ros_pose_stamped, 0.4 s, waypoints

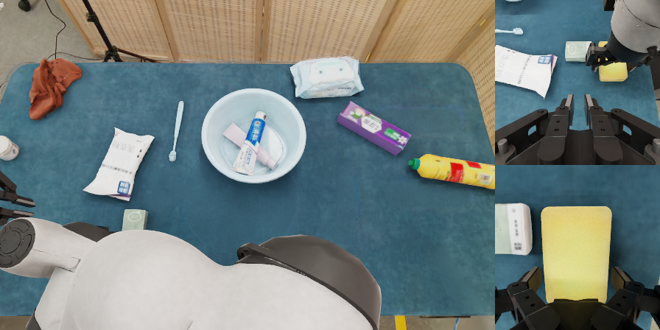R 280 299 20, 1 -1 -100, -100 -2 -1, 84. L 366 416 179, 1 -50 -86, -100 -2 0, 15. Camera 215 -31 826, 37 1 -93, 2 -100 0
right_pose: {position: {x: 0.2796, y: 0.2988, z: 0.0202}, orientation: {x: -0.714, y: 0.700, z: -0.005, w: 0.000}}
right_gripper: {position: 0.0844}
left_pose: {position: {x: 0.3660, y: 0.4165, z: 0.1794}, orientation: {x: 0.689, y: -0.677, z: 0.187, w: 0.181}}
left_gripper: {position: 0.0145}

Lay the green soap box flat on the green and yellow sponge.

right_pose: {position: {x: 0.2949, y: 0.2794, z: 0.0983}, orientation: {x: -0.713, y: 0.700, z: 0.017, w: 0.021}}
right_gripper: {position: 0.0420}
left_pose: {position: {x: 0.3663, y: 0.4164, z: 0.1793}, orientation: {x: 0.688, y: -0.677, z: 0.187, w: 0.182}}
left_gripper: {position: 0.0144}
